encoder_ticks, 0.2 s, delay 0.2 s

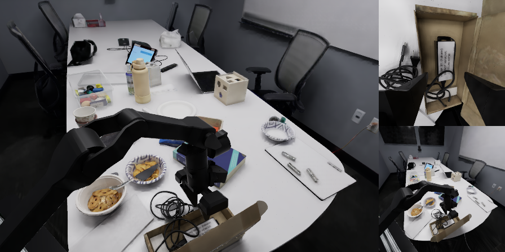R joints -17 143 113 -65 17 11, 417 -177 100, -17 -26 -95, -42 -85 30, 59. Camera 106 -337 637, 68 45 -58, 57 -82 3
1859,3675,3334,1305,2242,2172,59

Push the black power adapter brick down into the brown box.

1867,3664,3385,1239,2237,2183,60
